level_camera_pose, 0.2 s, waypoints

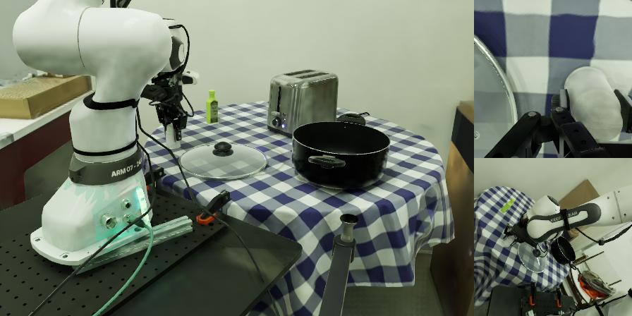R -195 439 1191, 0 100 0, -69 0 72, 41. Camera 471, 0 39 92, 100 0 0
R451610548500600500431500572041

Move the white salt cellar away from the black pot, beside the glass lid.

R451610548500600500431500572080
